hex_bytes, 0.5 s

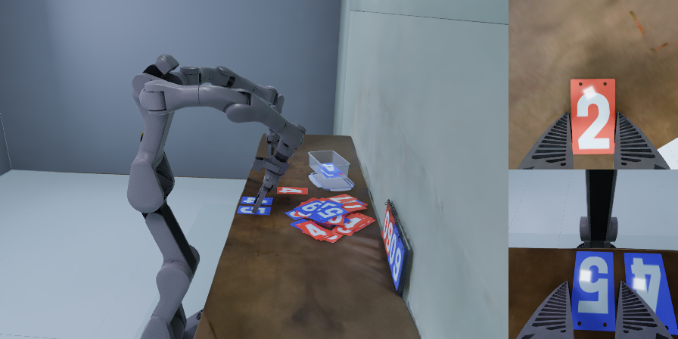R 6 807 1756, -43 90 3, 8 1 100, 85. L 119 812 2394, 1 100 0, -63 0 -78, 78. Camera 830, 0 34 94, 100 0 0

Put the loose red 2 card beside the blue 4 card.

80A80B7F67FA8027F84567EE8118047F97F6801701
